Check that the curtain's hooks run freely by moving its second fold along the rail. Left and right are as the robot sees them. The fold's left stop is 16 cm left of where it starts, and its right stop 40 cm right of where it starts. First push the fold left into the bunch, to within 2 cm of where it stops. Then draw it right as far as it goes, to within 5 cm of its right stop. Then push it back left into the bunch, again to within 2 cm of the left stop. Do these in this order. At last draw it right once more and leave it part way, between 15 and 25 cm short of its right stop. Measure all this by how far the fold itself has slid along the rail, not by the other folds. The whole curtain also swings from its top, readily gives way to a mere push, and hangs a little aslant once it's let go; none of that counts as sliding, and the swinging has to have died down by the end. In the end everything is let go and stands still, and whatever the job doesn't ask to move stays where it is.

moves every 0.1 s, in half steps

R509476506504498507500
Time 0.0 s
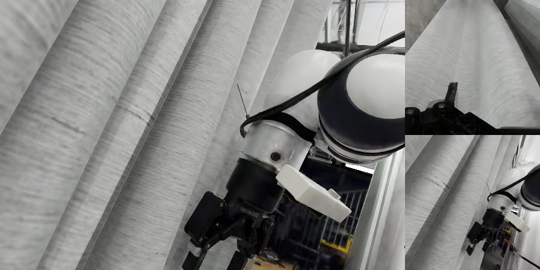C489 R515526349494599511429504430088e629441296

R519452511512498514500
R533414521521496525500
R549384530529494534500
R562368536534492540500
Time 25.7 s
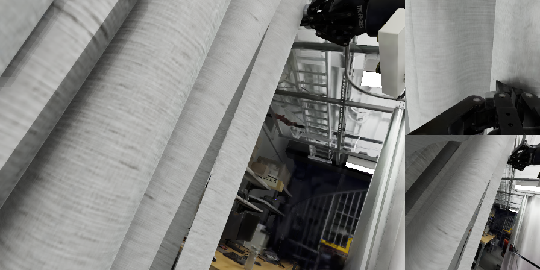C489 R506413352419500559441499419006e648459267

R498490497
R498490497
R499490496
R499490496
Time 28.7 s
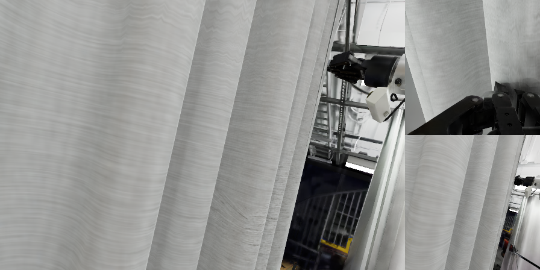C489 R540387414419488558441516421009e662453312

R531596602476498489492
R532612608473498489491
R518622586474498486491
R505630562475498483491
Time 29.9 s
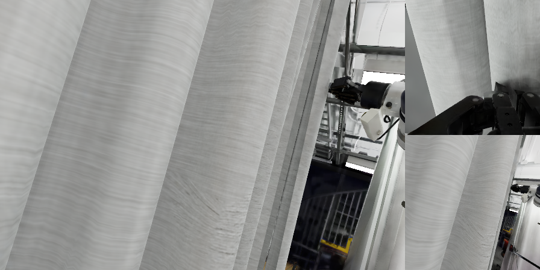C489 R552388437422487561438507422008e664456325

R500646555475492483492
R492640543476490482492
R500648558475490483492
R492644543476490482492
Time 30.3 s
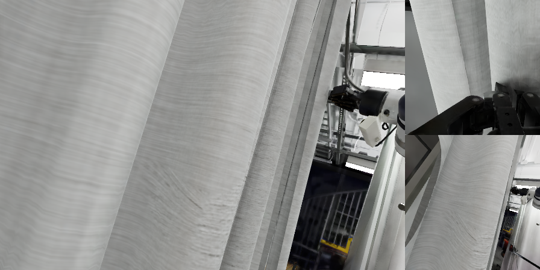C489 R556391443422487561438505422008e665457328

R485640532478490481492
R486644538476488482492
R481638526476488482493
R486646540476488482493
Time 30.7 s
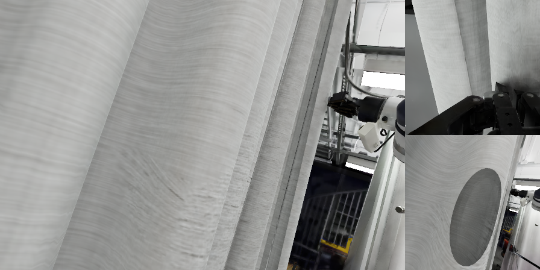C489 R559393448422488562437504422008e666459330

R482642531476488482493
R487650542475488483493
R481646529476486482493
R474640519478486481493
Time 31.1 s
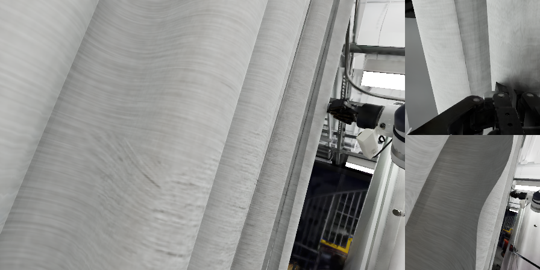C489 R561396453423488563437502423008e666460333

R472640516479486483493
R470640517477486484493
R461638499477486484493
R452638479477486484493
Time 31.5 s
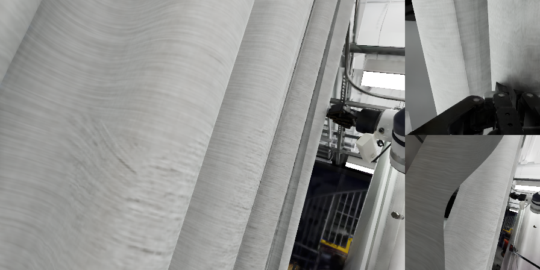C489 R563398456423489563437501422007e667461334

R450634475479486483493
R450632475479486483493
R440636449477486484493
R442634452477486484493
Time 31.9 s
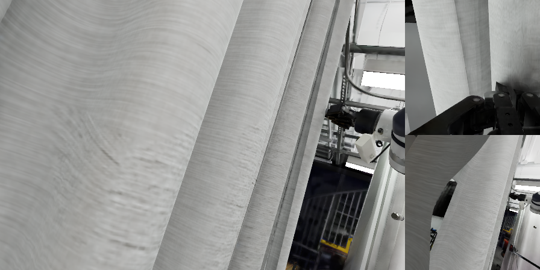C489 R562400455422490562437501422007e667461334

R446630454478488485493
R437630434477488487493
R441624439478488488493
R445620445480488487493
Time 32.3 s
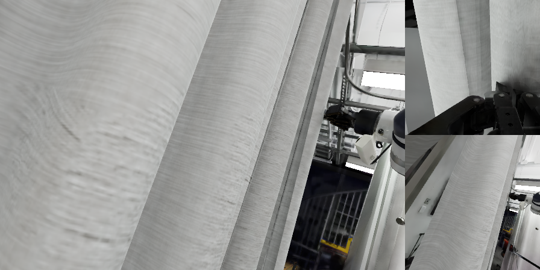C489 R560402452422491562438500422007e668461332

R445614450481488489493
R438612435481488489493
R432612422479488490493
R435610426481488489493
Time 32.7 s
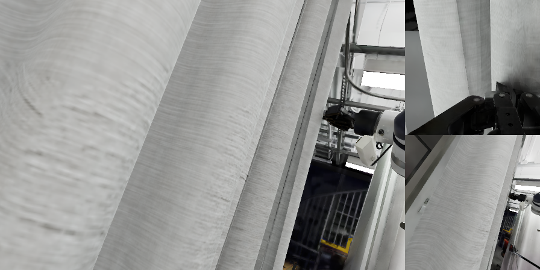C489 R559405449422492562438499422007e668460329

R430608419482488490494
R432600425482488490494
R429596425482488490494
R431592423483488492494
